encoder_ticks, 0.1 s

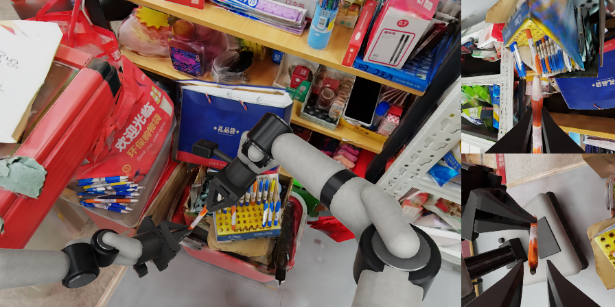R joints -74 33 -76 -77 58 55 -62, 411 -58 184, -36 53 -76, 70 -39 -60, 21. L joints -71 41 -111 -102 -115 16 -11, 373 3 120, 49 -67 -55, 81 59 1, 8. Camera 101 -82 970, 49 -1 -87, 1 -100 2
1211,2425,1188,1172,2704,2674,1340,21,1243,2515,783,885,739,2231,1924,8

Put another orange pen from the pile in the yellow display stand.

1220,2423,1186,1163,2706,2666,1351,21,1243,2515,783,885,739,2231,1924,2
